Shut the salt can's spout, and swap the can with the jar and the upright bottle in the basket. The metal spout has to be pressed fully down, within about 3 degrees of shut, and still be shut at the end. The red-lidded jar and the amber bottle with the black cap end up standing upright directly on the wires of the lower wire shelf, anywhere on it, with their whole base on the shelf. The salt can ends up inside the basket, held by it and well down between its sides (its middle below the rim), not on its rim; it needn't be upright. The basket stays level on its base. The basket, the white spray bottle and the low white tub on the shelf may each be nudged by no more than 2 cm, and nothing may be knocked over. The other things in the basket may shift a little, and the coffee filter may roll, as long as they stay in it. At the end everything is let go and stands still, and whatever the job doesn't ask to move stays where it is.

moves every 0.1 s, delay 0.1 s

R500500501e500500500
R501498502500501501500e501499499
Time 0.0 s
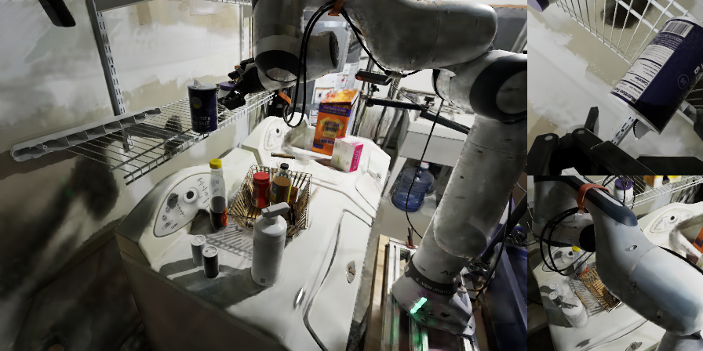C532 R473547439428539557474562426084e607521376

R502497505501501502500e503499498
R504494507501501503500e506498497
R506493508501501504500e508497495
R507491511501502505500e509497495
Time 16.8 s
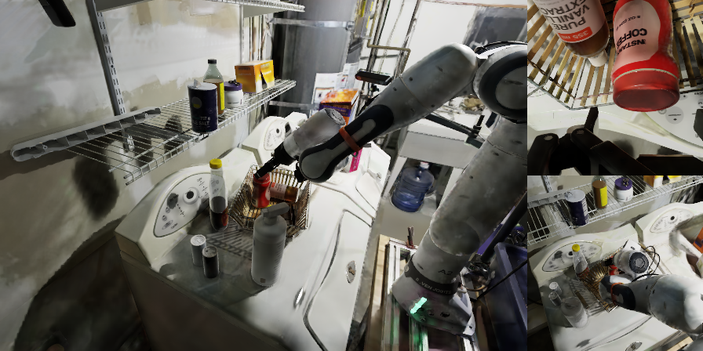C532 R505623449446576535446500416085e618518375

R496508502
R497507501
R497509501
R497507501
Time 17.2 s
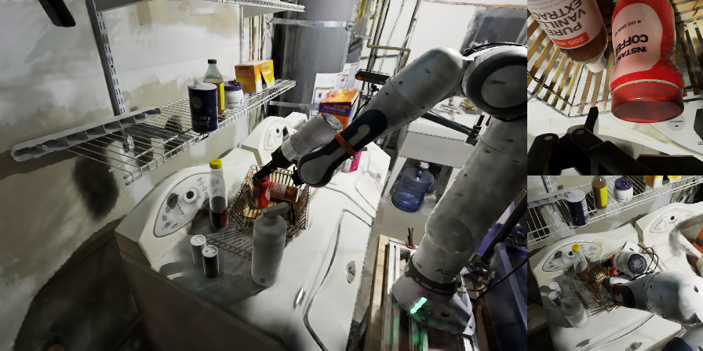C532 R503626449446576535446500416085e615519378

R497507500
R497507501
R497506501
R498503501500500499460
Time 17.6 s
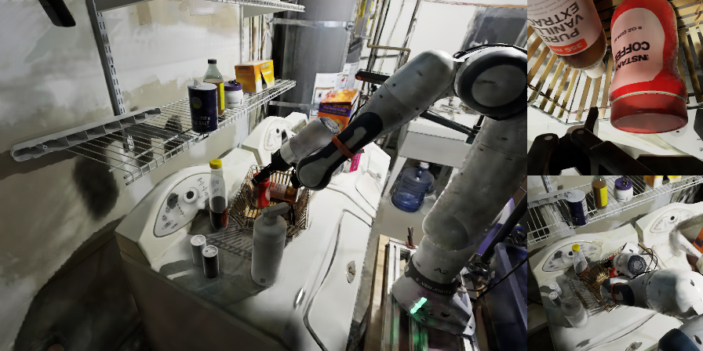C532 R503629450445576535446500416085e613519381

R498501499500500499460
R499500499500500499460
R500500500500500500460
R500500499500500500460
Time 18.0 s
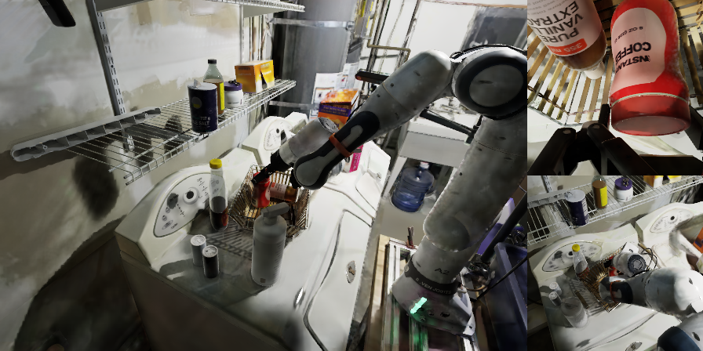C532 R502630450445577534446500416066e613520381

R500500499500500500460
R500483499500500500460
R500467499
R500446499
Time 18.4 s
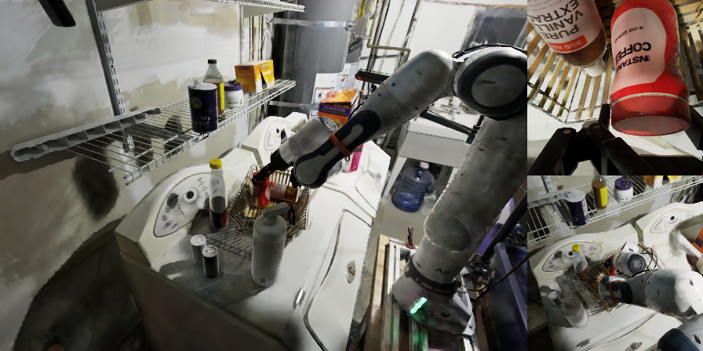C532 R502626450445576535446500416066e615519379

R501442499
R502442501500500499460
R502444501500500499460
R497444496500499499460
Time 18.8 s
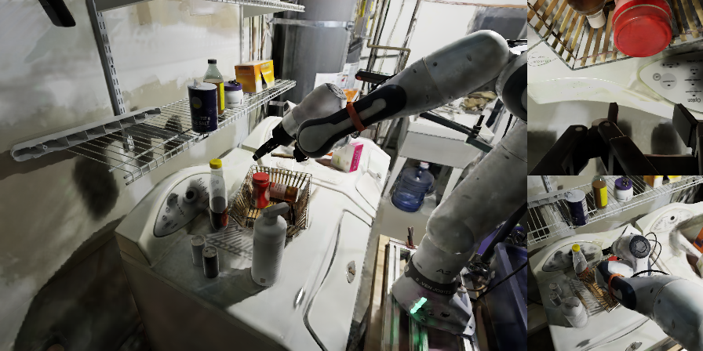C532 R502602450445576534447500415049e624517367

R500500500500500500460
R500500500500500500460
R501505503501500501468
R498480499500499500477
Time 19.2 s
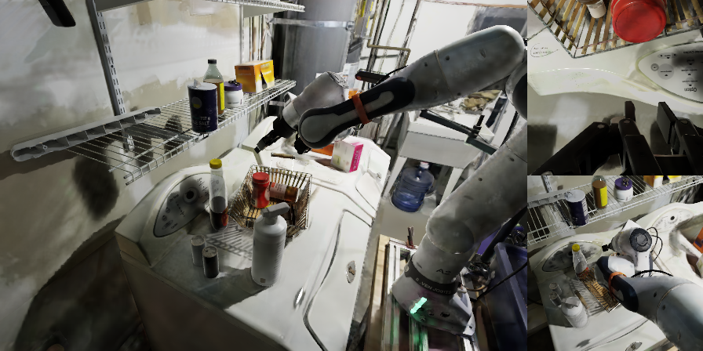C532 R501596449445576534447500415019e627517365

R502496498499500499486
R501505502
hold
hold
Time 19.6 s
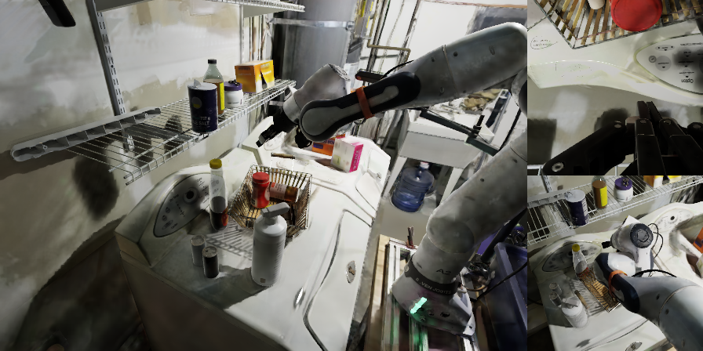C532 R501593449445576534447500415001e628517363

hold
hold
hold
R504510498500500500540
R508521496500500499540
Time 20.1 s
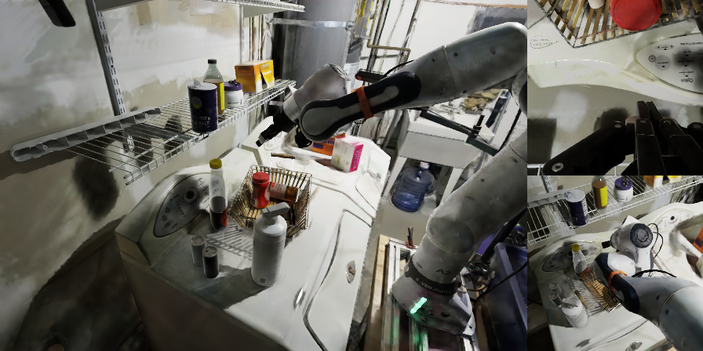C532 R502594449445576534447500415002e628517363

R511527495500500500540
R509524495500500501540
R507519497500499501540
R505516498500499500540
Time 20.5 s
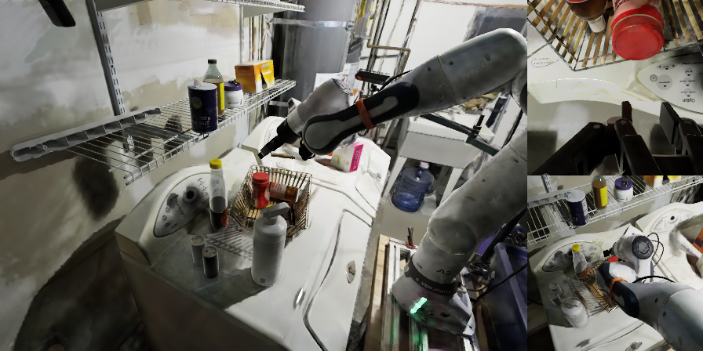C532 R506603447446577534447500415033e628517364

R503510499500500500540
R502508499500500500538
R502508498501500501529
R502508499500500501520
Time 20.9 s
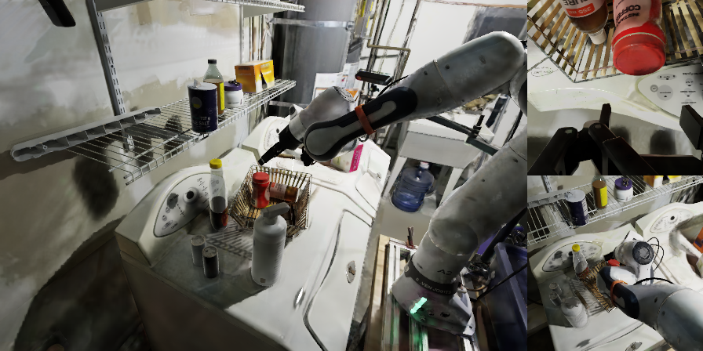C532 R508608446446577534447500415068e628517365

R502508499500500500512
R501507500
R501507499
R502507499
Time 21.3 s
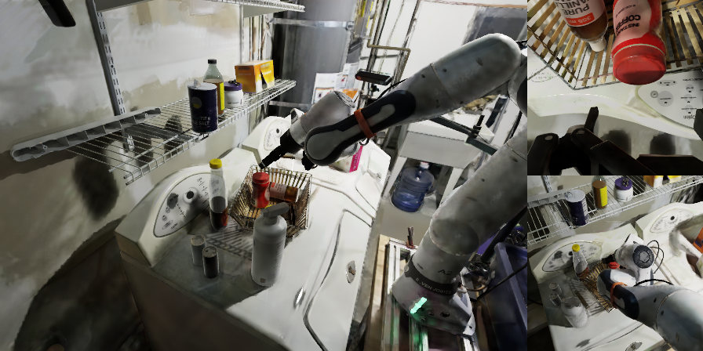C532 R509610445446577534447500415084e628517365

R501503500
hold
hold
hold
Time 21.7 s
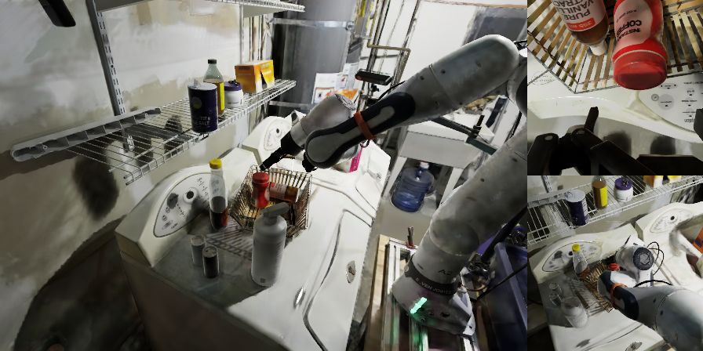C532 R509612445446577534447501415084e628517365

hold
hold
R495511502
R490520504
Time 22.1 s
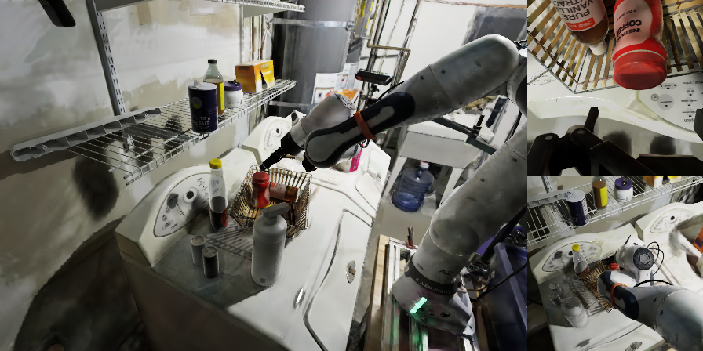C532 R509612445446577534447500415084e627517366

R487527507
R488523507
R492518505
R493514503
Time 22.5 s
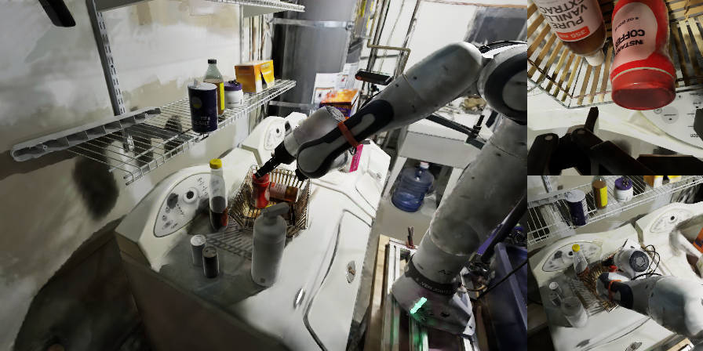C532 R505622447446577534447500415084e619518374

R495509502
R496507502
R497506502
R496507501
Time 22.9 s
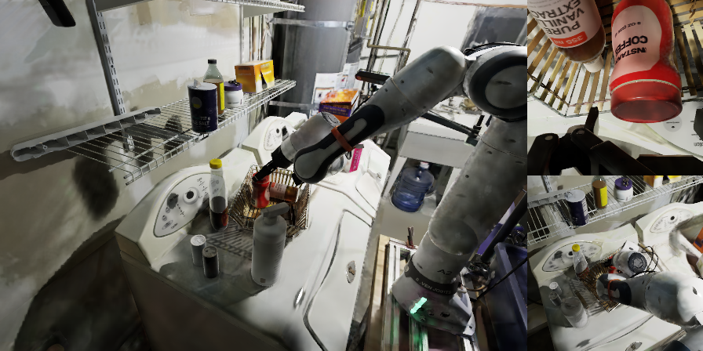C532 R503626448446577534448500415084e615519378

R496507502
R496506502
R497506502
R497505501
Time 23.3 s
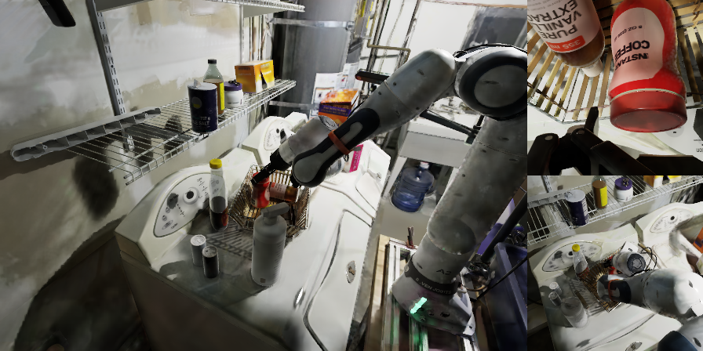C532 R502629449446577533448500415084e613519380

R498502500500500500460
R499500500500500500460
R500499500500500500460
R500500500500500500460
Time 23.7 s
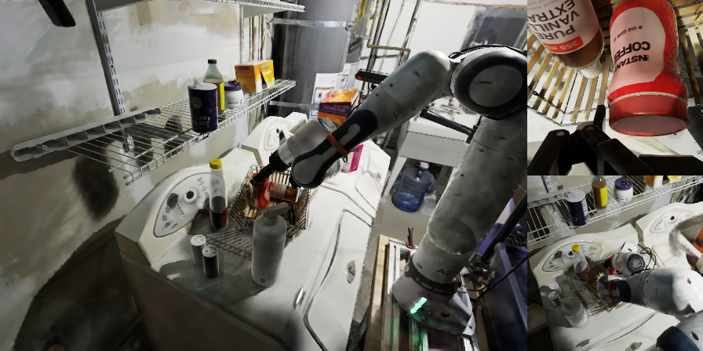C532 R501630449446577533448500415070e612520382

R500500499500500500460
R500500499500500500460
R500484500500500500460
R501467500
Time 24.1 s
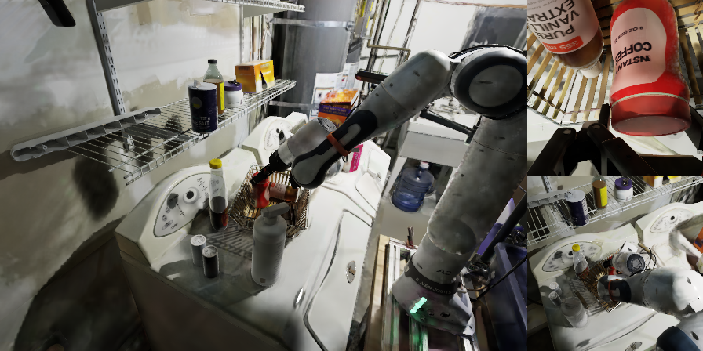C532 R501629449445577533448500415066e613519380

R501447499
R501442498
R501441499
R501442501
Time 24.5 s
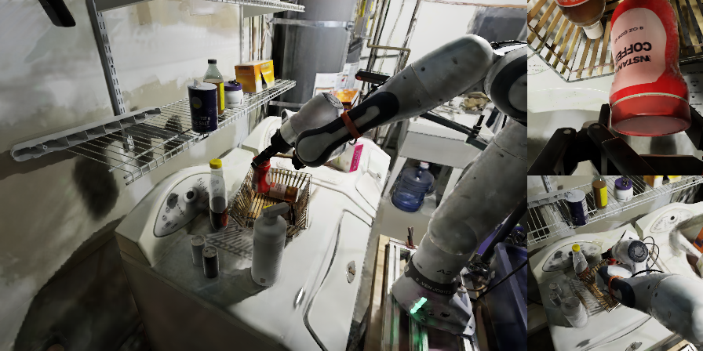C532 R501609449445577534448500415066e622517370

R496443496
R492444492500498499490
R482449484500496499490
R477452479500495500490
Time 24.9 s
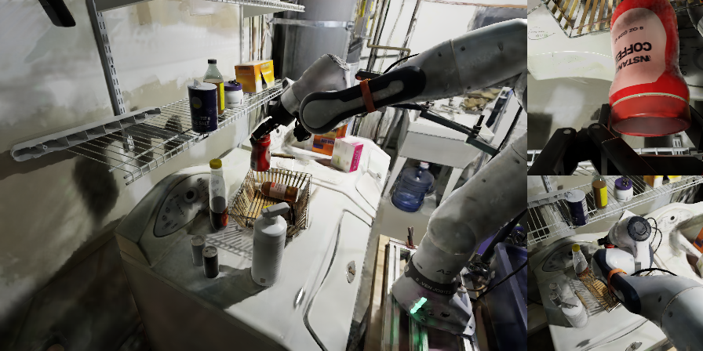C532 R499585447445577533450501414066e629517363

R470458473500494500490
R468461471500493500490
R466462471499493500490
R466462471499493500490
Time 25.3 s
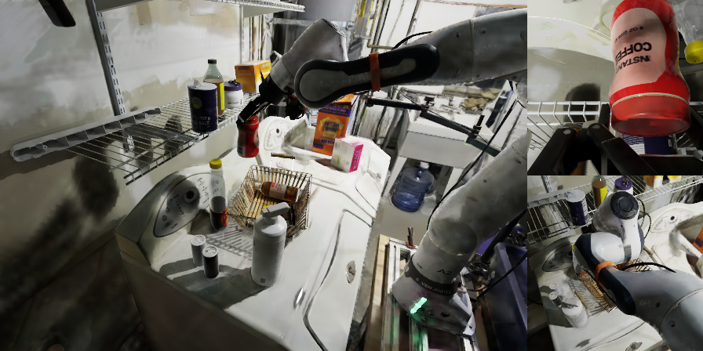C532 R487568436442576528458500409066e629517362

R467462471500493500490
R466461470500493500490
R466461470500493500490
R466461471500493499490
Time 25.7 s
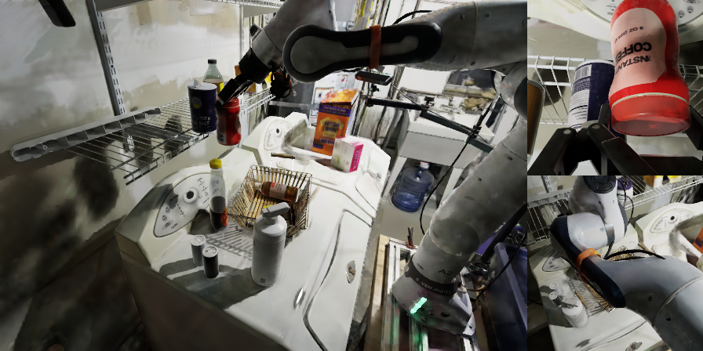C532 R473552423439576521467500405066e623517366

R472468476500494499490
R477475481499495500490
R489488492
R496495497
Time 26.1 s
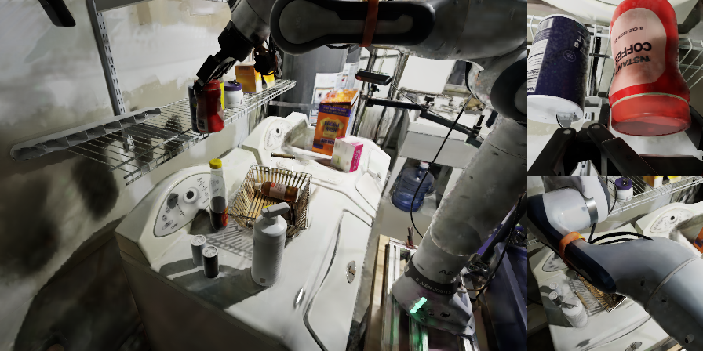C532 R463540415437576516475500403066e616518372

hold
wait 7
R488504503
R476508506
R465512510
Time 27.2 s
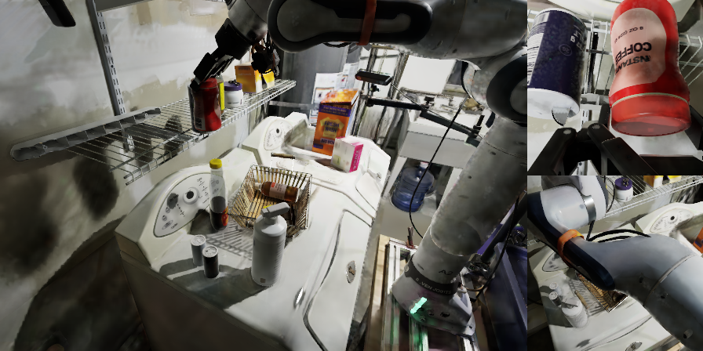C532 R461541415437576516475500403066e614519374

R464511511
R467509508
R467508507
R468509508
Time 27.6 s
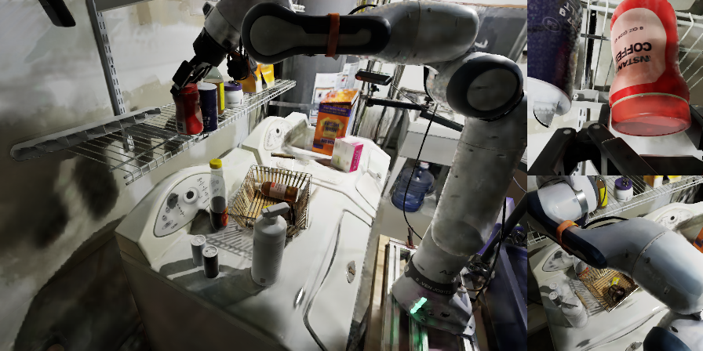C532 R447546419437576516475500403066e602523383

R471508508
R476507506
R481505504
R486506503
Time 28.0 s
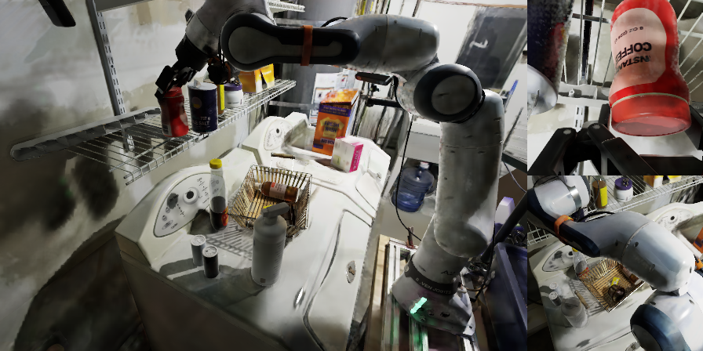C532 R436549422437576516475500403066e592529389

R489507503
R491507502
R492505501
R493505500
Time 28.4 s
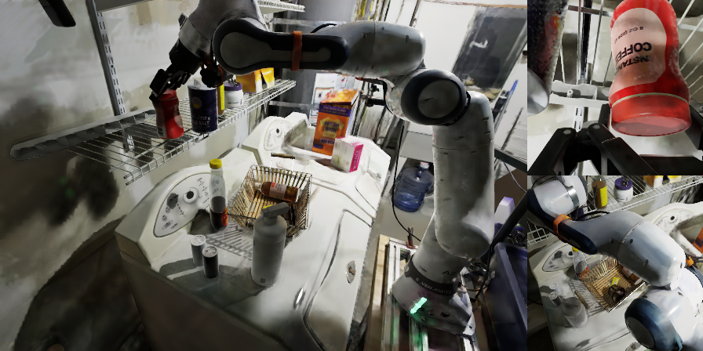C532 R433551423437576516475500403066e587533391

R493505501
R493505501
R494504501
R497503499
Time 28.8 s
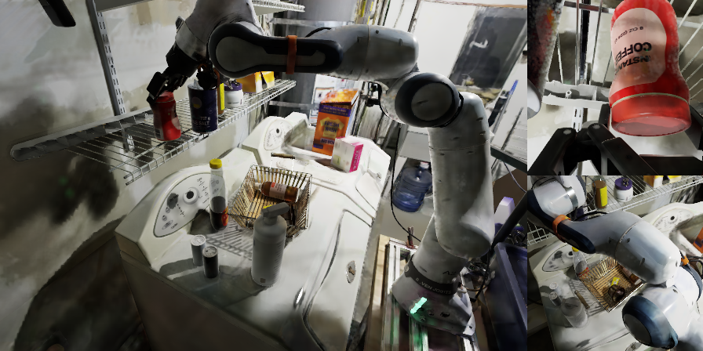C532 R430553424437576516475500403066e585534391

R499501499
R499502499500500500519
R499502499500500500519
R499502499500500500519
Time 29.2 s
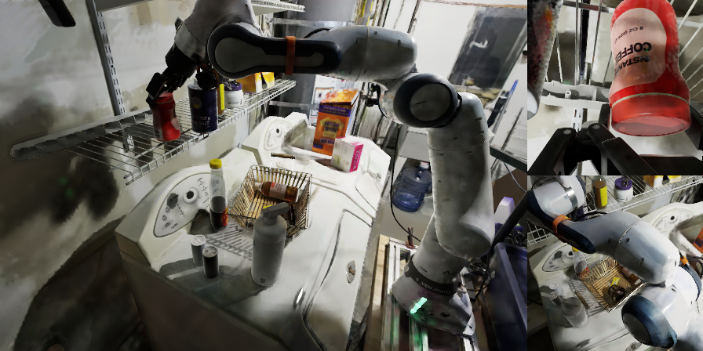C532 R430553424437576516475500403068e585535392

R499501499500500500513
R499501500500500500505
hold
hold
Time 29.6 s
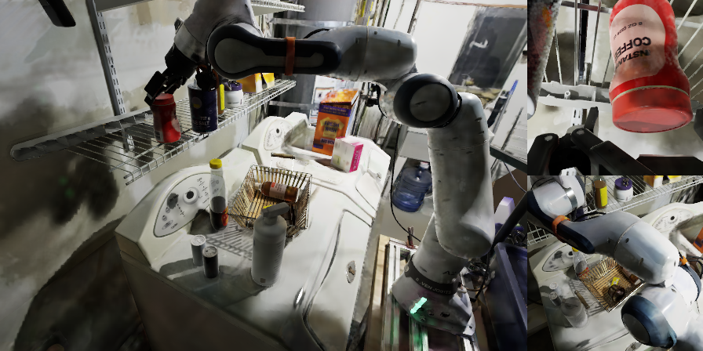C532 R430554424437576516475500403085e585534391

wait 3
R507490498
R514479497
R524471502500503500460
R528473508501504500460
R524483515501505501460
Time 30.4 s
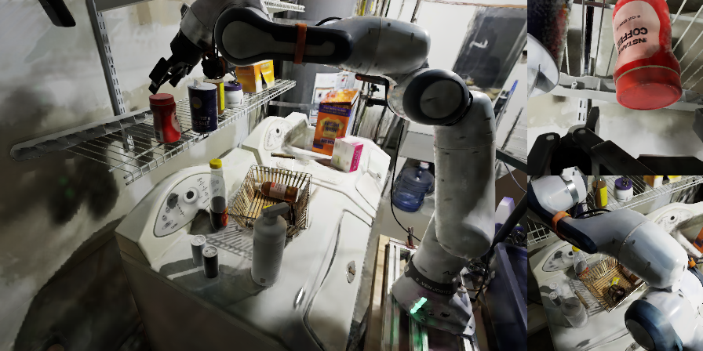C532 R436545424437576518473500404078e589531390

R519491514500505501460
R514495513500505502460
R512496509500504502460
R509497506500502501460
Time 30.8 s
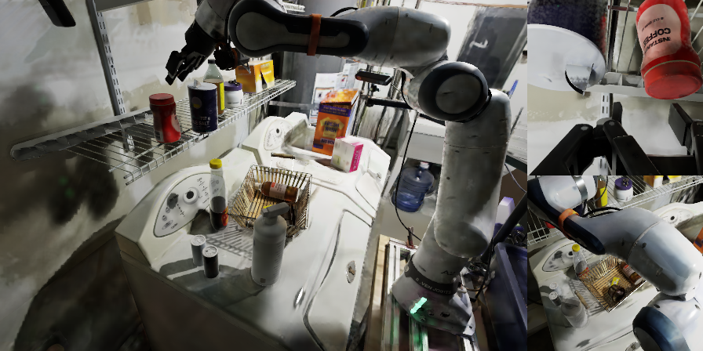C532 R443540430437574523466500406041e595527388

R508497505500501500465
R506497505500501500474
R507497505500502500483
R507498504500502500493
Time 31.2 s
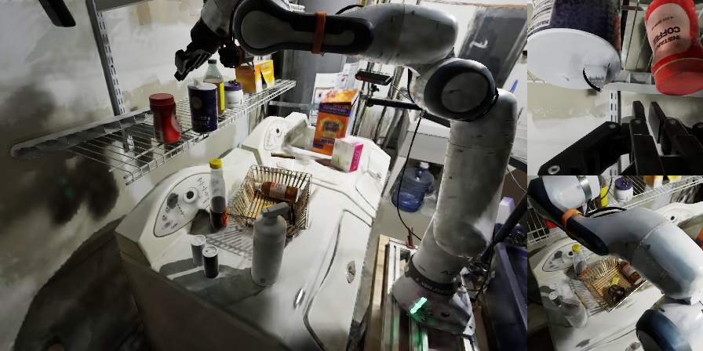C532 R445538433437573525463500407004e597526387

R507498503
R507498504501501501500
R505499503
R503501501
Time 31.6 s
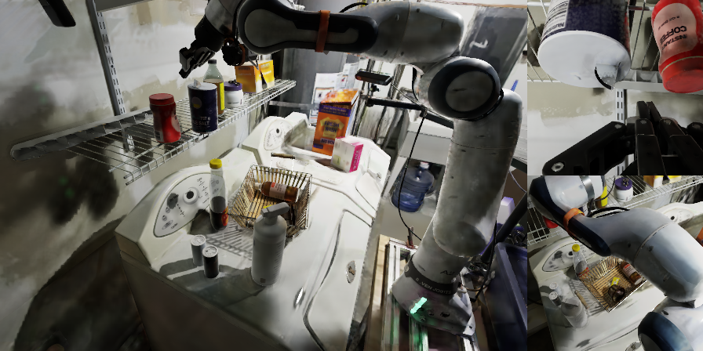C532 R447537434437573527461500408000e599525386

hold
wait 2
R503501502
R505502504
R505503504
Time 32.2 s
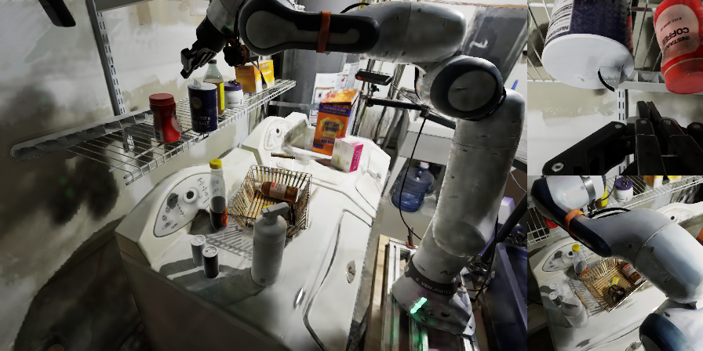C532 R448537435437573527461500408000e600525386

R504503502
R504504503
R504503504
R504503504
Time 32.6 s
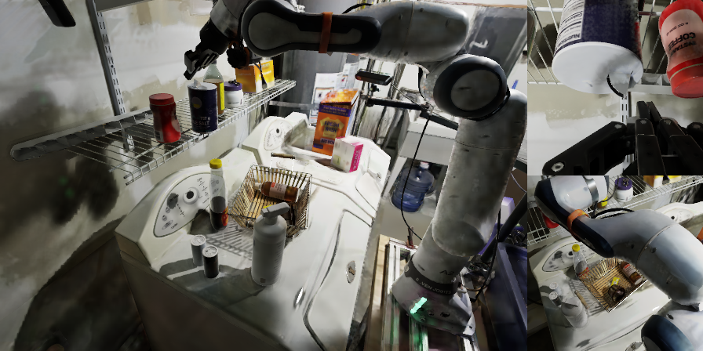C532 R450539437437573527461500408000e602524385

R504503503
R504503503
R504503503
R504503503
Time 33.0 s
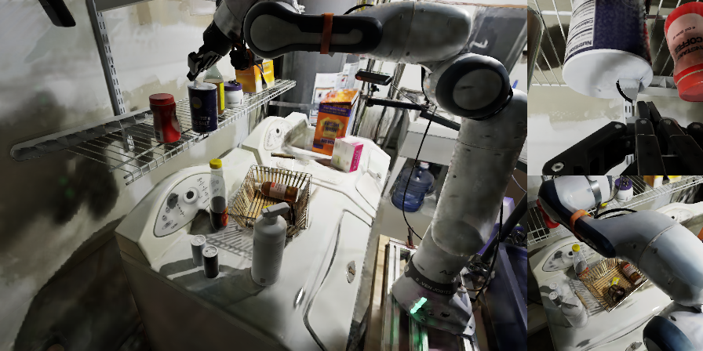C532 R451540438437573527461500408000e603523385

R504503504
R504504504
R504505504
R504504503
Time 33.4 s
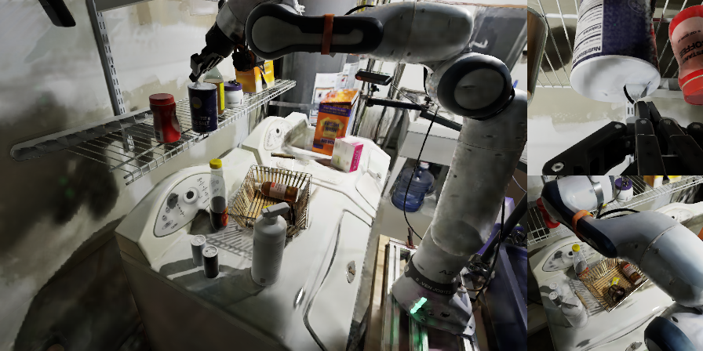C532 R452541440437573527461500408000e604523385

R504504503
R504504503
R503504504
R502505502
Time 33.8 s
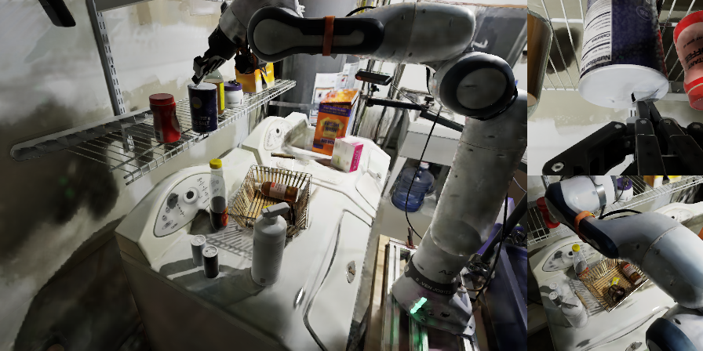C532 R454542441437573527461500408000e605522385

R501506500
R501508500
R501507500
R501509500
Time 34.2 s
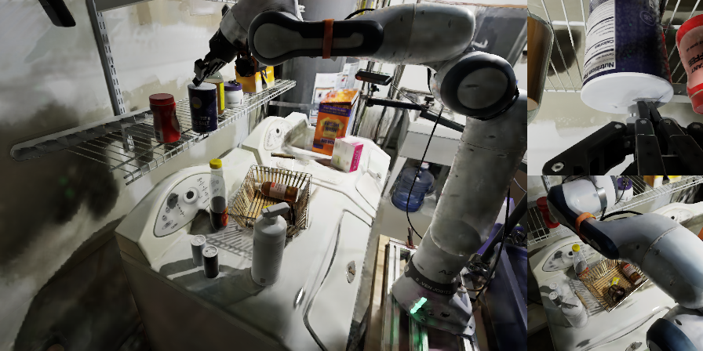C532 R454544442436572527461500408000e605522384

R501512500
R500500500500500500500
hold
hold
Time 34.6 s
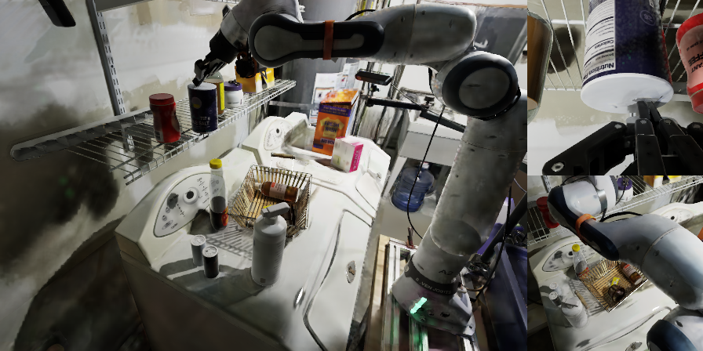C532 R454544442436572527461500408000e605522384

hold
hold
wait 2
R509496499500500500540
R518492498500500500540
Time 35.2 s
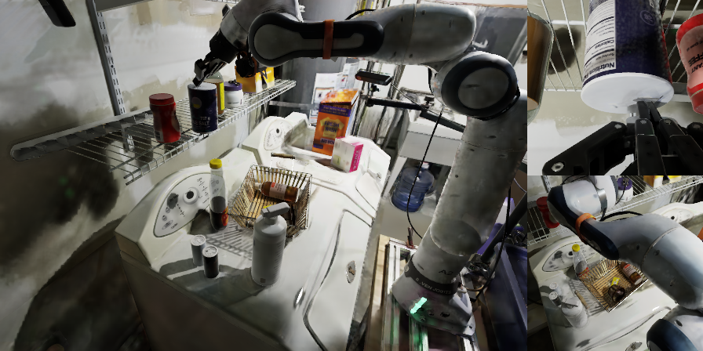C532 R454544442436572527461500408001e606522383

R530496497500500500540
R534504495500500500540
R522508497500500501540
R512513499501500501540
